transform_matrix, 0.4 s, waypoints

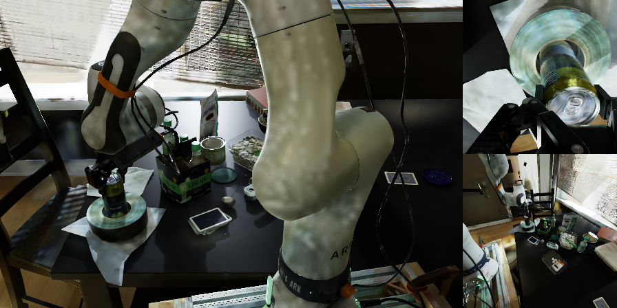R 435 374 125, 13 13 -98, -72 69 0, 59. Camera -491 229 772, 83 -15 -53, -18 -98 -1
matrix: -0.680 -0.722 0.128 0.435 -0.710 0.692 0.134 0.374 -0.186 0.000 -0.983 0.125; gripper: 0.059

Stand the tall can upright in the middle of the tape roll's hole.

matrix: -0.686 -0.716 0.126 0.434 -0.704 0.698 0.134 0.373 -0.184 0.003 -0.983 0.125; gripper: 0.078
